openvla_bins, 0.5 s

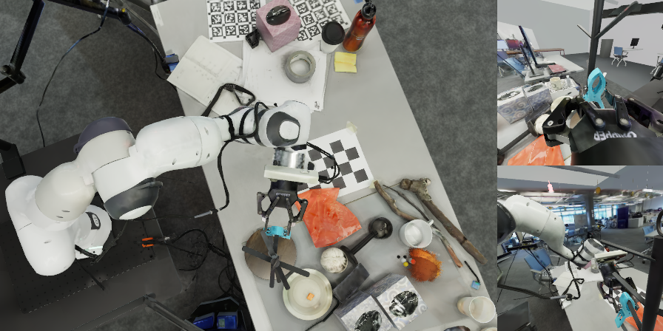R 78 176 1177, -15 99 6, -99 -15 3, 56. Camera 1465, -1 -17 -99

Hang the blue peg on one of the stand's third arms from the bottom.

127 102 108 132 126 121 47
